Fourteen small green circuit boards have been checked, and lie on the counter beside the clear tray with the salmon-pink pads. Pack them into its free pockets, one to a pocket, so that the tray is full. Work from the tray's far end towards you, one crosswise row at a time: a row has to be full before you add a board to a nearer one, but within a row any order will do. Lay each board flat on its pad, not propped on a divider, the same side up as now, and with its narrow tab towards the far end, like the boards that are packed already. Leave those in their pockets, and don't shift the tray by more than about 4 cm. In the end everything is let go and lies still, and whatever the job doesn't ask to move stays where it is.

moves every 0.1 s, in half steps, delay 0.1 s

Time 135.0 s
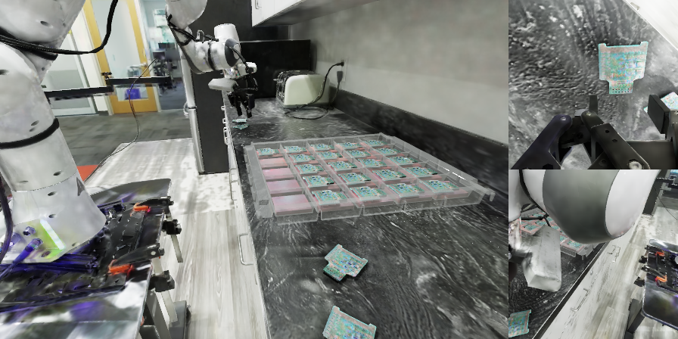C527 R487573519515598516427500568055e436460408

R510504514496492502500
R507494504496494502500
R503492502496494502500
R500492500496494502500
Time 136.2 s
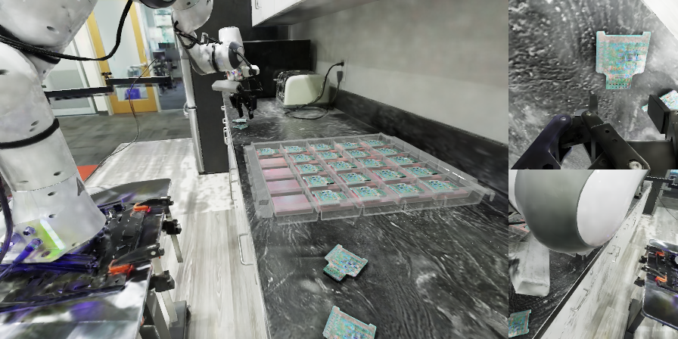C527 R489573521514598515424501565055e438464410

hold
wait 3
R503520499
R504542501
R506552502
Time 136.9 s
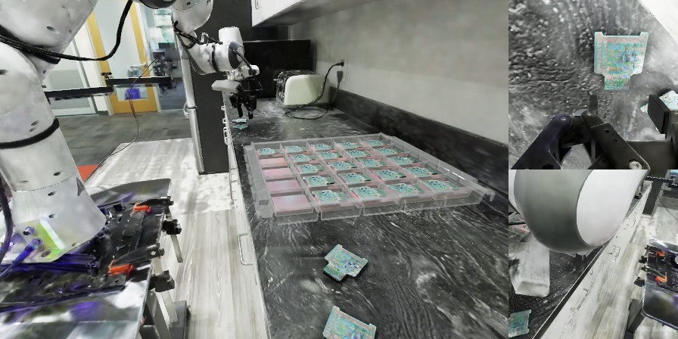C527 R488574521513598515424500565055e439465410

R507554504
R510538507
R510522507
R510508507502500494500
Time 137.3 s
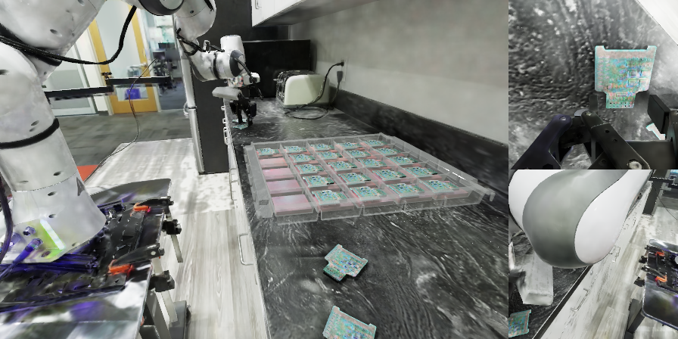C527 R488581520511598514425499566055e440467411

R508502505503500492500
R508502505503500492500
R508502505502500494500
R508504503500500493500
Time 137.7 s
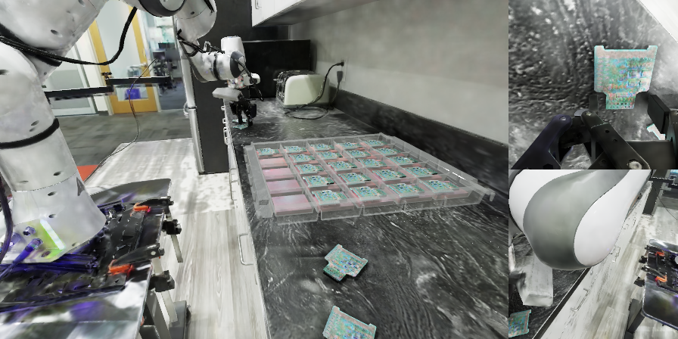C527 R488581520511598515425498566055e440468411

R508504503500500493500
R508502503502500494460
R505500503501500496460
R502500501501502498460
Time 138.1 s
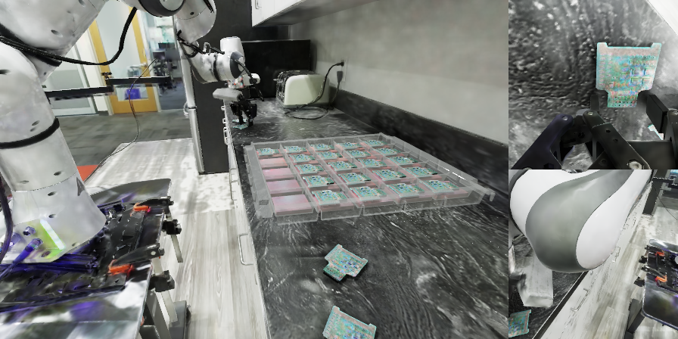C527 R489581521513598515424500565048e440468411

R501500498500502500460
R499500497500502500467
R498500496500502500471
R498474496500502500471
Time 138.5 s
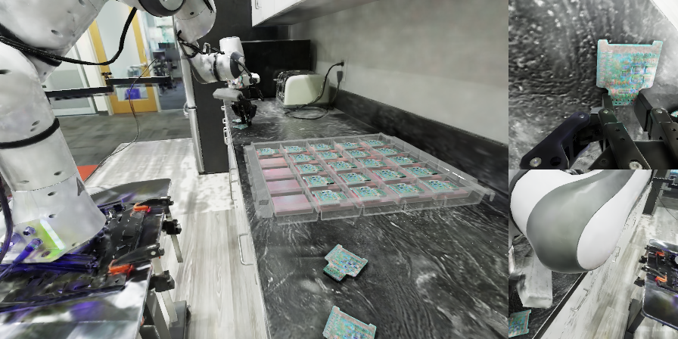C527 R489581521514598516424500565029e439468411

R497448498500500500471
R502426482500504500490
R504410464499506502490
R511420421498514503490
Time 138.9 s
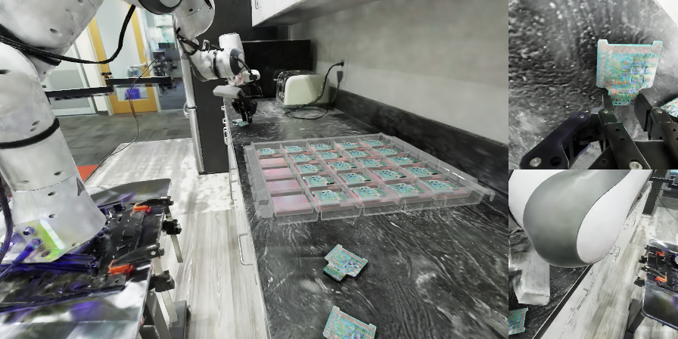C527 R491575522516597517425501566029e439465409

R514436385497520505490
R518460345496526507490
R519476321497532505490
R519484311499534504490
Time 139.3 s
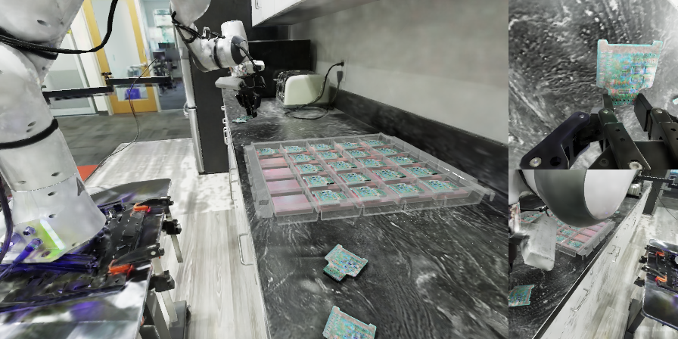C527 R496569509517598514432501573029e437457403

R519486307501534503490
R518484306501536503490
R518482309501536503490
R518482313502536501490
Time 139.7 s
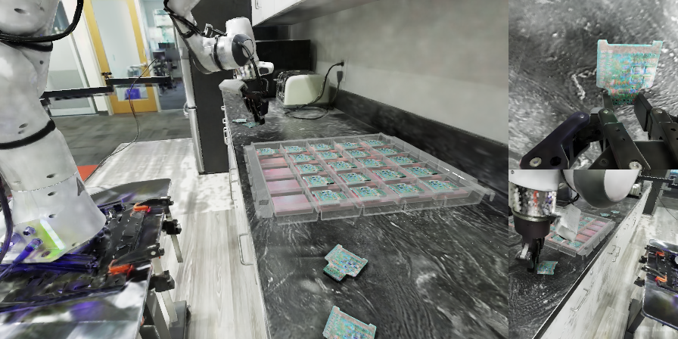C527 R504569482519598511446501584029e434448391

R517480317502536501490
R518482320502536501490
R518482323502534501490
R520484324502534501490
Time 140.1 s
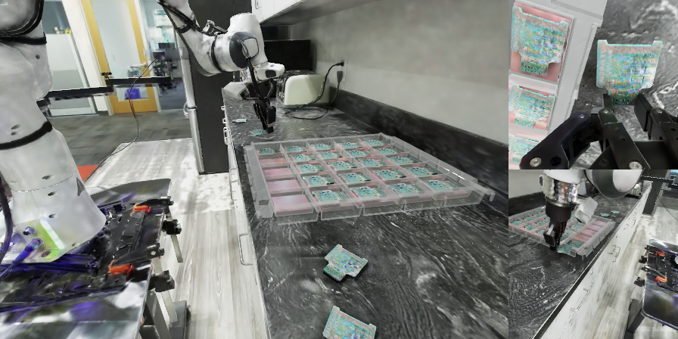C527 R511569455520598507463501593029e430441382

R521486327502534501490
R521494341503530499490
R518500356503528499490
R508508393503520499490
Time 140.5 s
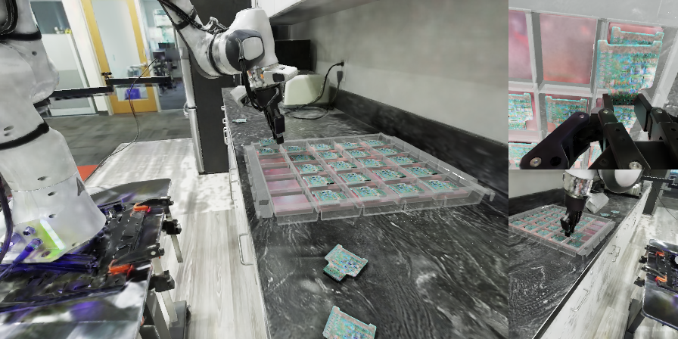C527 R517569429521598503481501598029e426437375

R503512423502514501490
R495506461502506501490
R493498486
R491494499
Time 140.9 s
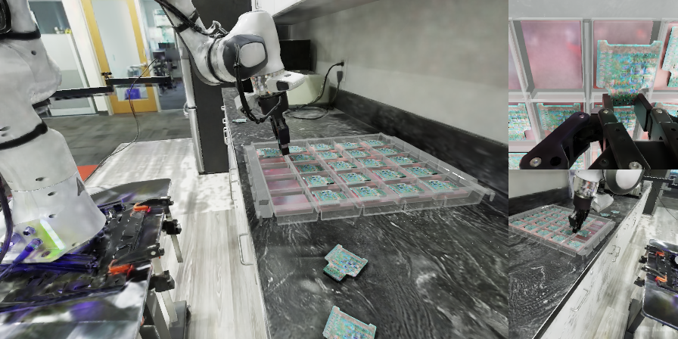C527 R519572417522598502489501599029e426437372

R492492502
R492492502
R493492500
R493492500
R493492500
R496494499
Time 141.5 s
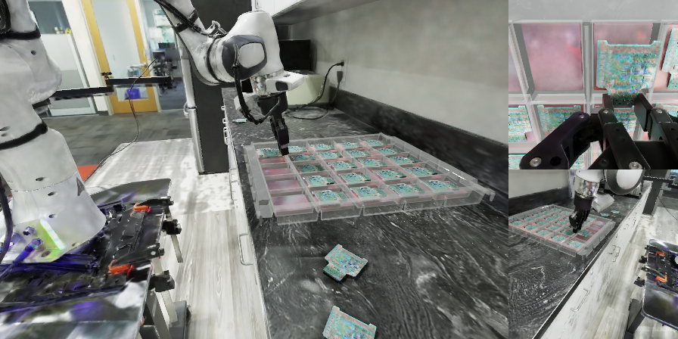C527 R518572417522598502490500599029e426436372

R497496498
hold
hold
hold
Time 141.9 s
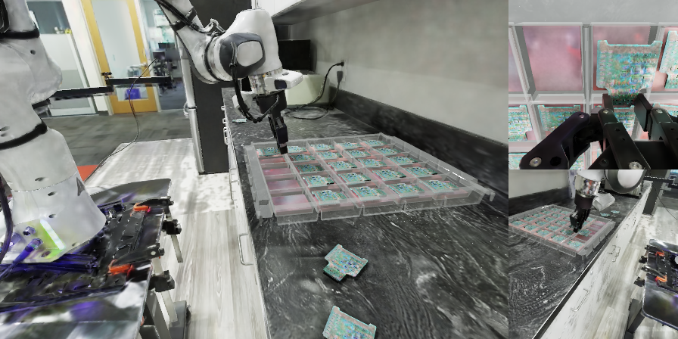C527 R518571417522598502489500599029e425436371

hold
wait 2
R502518501499500502490
R502536501498500503490
R502544501
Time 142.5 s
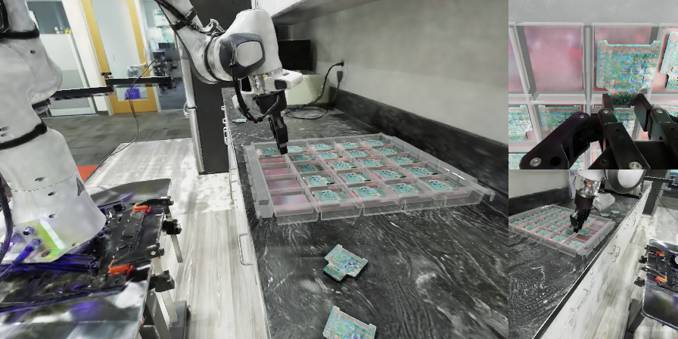C527 R517571417521598502488500599029e425436371

R502548501
R508538503
R511528502
R512518503
